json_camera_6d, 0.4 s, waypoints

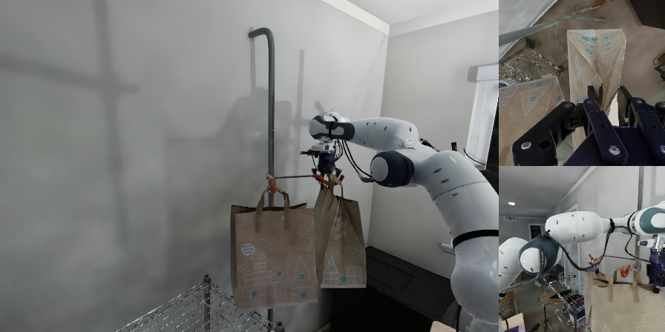R 359 100 1145, -2 100 7, 100 2 -4, 32. Camera 605, 1 -98 -17
{"arm": {"position": [0.359, 0.100, 1.145], "rotation": [0.038, -0.069, 0.997, 0.999, 0.025, -0.037], "gripper": 0.032}}

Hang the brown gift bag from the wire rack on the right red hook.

{"arm": {"position": [0.359, 0.112, 1.156], "rotation": [0.020, -0.103, 0.994, 1.000, 0.013, -0.019], "gripper": 0.000}}
